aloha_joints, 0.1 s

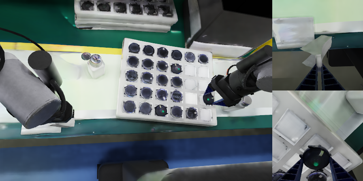R joints -46 -67 51 -117 -72 82 19, 288 -230 91, 0 1 -100, -78 -63 0, 48. L joints 5 97 -6 -134 82 72 45, 208 344 148, 0 -1 -100, 0 -100 1, 8. Camera 128 217 739, 28 -20 -94, -5 -98 19
[0.086, 1.692, -0.106, -2.346, 1.429, 1.254, 0.793, 0.08, -0.802, -1.176, 0.883, -2.047, -1.250, 1.425, 0.326, 0.46]

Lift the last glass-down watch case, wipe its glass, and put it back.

[0.092, 1.695, -0.107, -2.348, 1.424, 1.254, 0.790, 0.00, -0.787, -1.165, 0.897, -2.023, -1.226, 1.405, 0.315, 0.30]
